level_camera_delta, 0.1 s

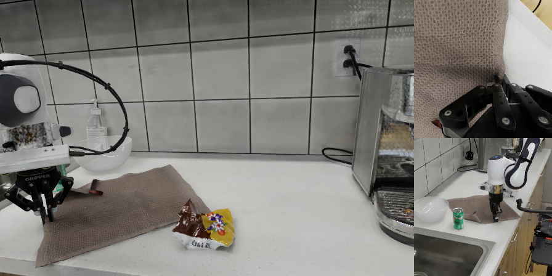R -371 306 536, 0 100 -1, -91 0 -40, 9. Camera 322, -1 26 97, 100 6 0

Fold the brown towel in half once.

R501472502499500502491
